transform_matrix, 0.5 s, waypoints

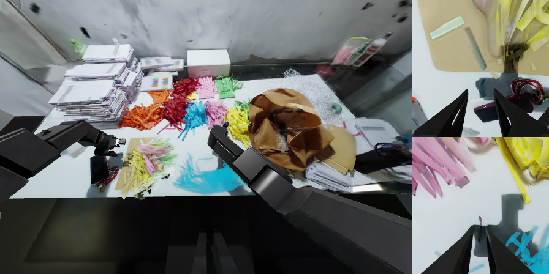R 527 -48 13, 14 -7 -99, -47 -88 0, 23. L 465 525 44, 0 -4 -100, -99 -13 0, 50. Base. Camera 218 27 641, 49 0 -87, 0 -100 0
right matrix: 0.870 -0.472 0.141 0.527 -0.467 -0.882 -0.072 -0.048 0.158 -0.004 -0.987 0.013; gripper: 0.023
left matrix: 0.130 -0.992 0.002 0.465 -0.991 -0.130 -0.038 0.525 0.038 0.003 -0.999 0.044; gripper: 0.050
base: 0.000 0.000 0.000

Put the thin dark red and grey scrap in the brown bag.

right matrix: 0.868 -0.475 0.144 0.527 -0.470 -0.880 -0.075 -0.050 0.162 -0.003 -0.987 0.013; gripper: 0.010
